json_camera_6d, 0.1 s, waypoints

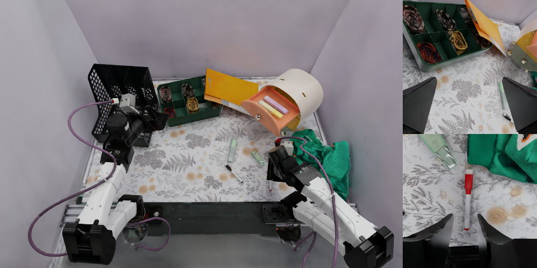R 302 166 925, 7 -2 100, 100 8 -6, 32. L -172 -71 861, 40 -68 62, 82 -4 -57, 90. Camera 955, -2 -52 -86
{"right": {"position": [0.302, 0.166, 0.925], "rotation": [0.075, -0.997, -0.023, 0.995, 0.076, -0.063], "gripper": 0.032}, "left": {"position": [-0.172, -0.071, 0.861], "rotation": [-0.416, -0.731, -0.541, 0.819, -0.041, -0.573], "gripper": 0.090}}

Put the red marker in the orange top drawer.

{"right": {"position": [0.304, 0.178, 0.951], "rotation": [0.109, -0.994, 0.000, 0.991, 0.108, -0.076], "gripper": 0.031}, "left": {"position": [-0.172, -0.071, 0.861], "rotation": [-0.415, -0.731, -0.542, 0.819, -0.040, -0.573], "gripper": 0.090}}
